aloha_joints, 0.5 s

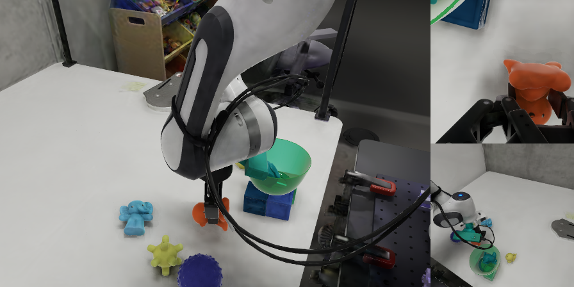R joints 33 39 -22 -133 55 163 -56, 468 18 58, 0 1 -100, -32 95 1, 43. Camera 259 519 640, 31 -75 -59, -93 -38 0
[0.569, 0.678, -0.382, -2.325, 0.955, 2.848, -0.976, 0.49]

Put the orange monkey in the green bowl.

[0.623, 0.556, -0.452, -2.403, 0.910, 2.839, -0.950, 0.38]
